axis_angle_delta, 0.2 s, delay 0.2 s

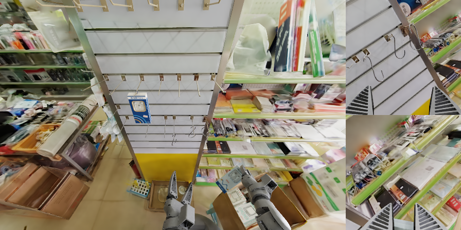R 551 -256 1136, 82 -23 -52, -50 -73 -47, 33. L 441 143 1249, 95 -20 -24, -30 -80 -53, 96. Camera 196 177 1901, 75 3 -66, 2 -100 -1

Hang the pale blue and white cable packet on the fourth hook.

right position: 0.8 11.6 4.6; rotation: 0.47 -0.67 0.57 19.0; gripper: 2.7
left position: 1.2 -6.8 -7.5; rotation: 0.97 0.24 0.10 11.8; gripper: 9.5
